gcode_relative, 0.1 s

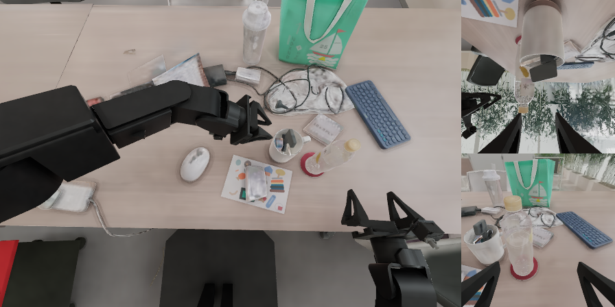R 336 -383 191, 97 -4 -26, -5 -100 0, 88. L 494 -149 201, -3 -83 -56, 100 0 -5, 37. Camera 304 -64 625, 29 1 -96, 1 -100 -1

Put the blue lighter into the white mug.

M2
